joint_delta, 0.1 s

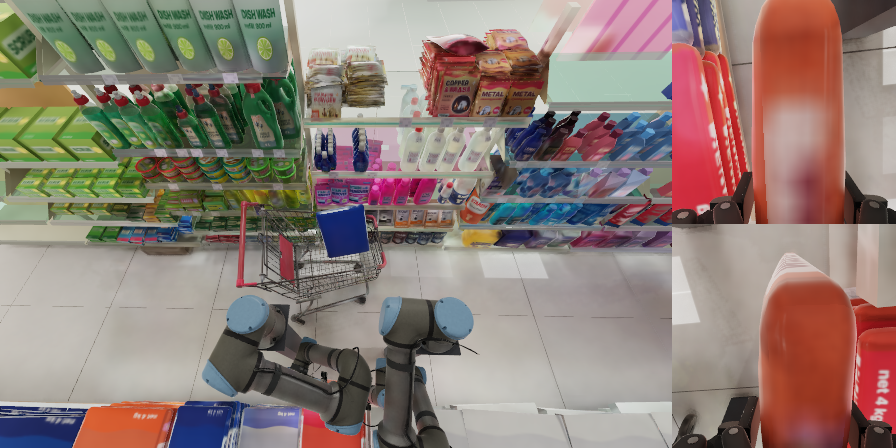R joints 86 -210 -98 34 73 -88, -204 -84 -911, 6 26 -96, -99 10 -3, 62. L joints -198 -211 -97 43 92 168, -188 118 -914, 3 -6 -100, 99 -10 3, 62. Camera -178 13 740, 51 4 -86, 2 -100 -3

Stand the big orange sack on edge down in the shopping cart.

R570532425508515661482 L627532442531472712482
